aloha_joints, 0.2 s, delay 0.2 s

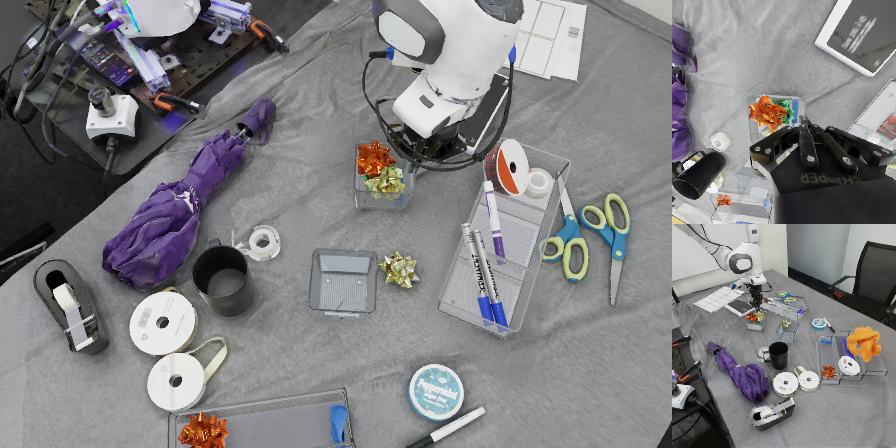R joints 17 35 -12 -111 2 138 55, 588 37 77, -11 -11 -99, 78 61 -15, 3. Camera 832 -431 847, -31 34 -89, 75 66 0
[0.295, 0.610, -0.212, -1.931, 0.040, 2.414, 0.954, 0.03]

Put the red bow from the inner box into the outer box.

[0.287, 0.602, -0.199, -1.948, 0.066, 2.443, 0.948, 0.30]
